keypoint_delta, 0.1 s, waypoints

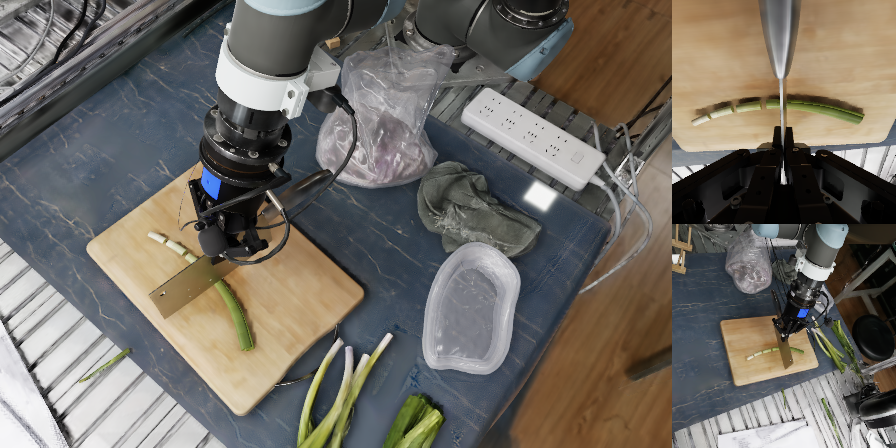R -126 655 326, -26 94 -23, 66 0 -75, 3. Camera 754, 3 87 49, 100 -4 0

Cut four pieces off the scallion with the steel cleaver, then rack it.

R500504500503501497497501503
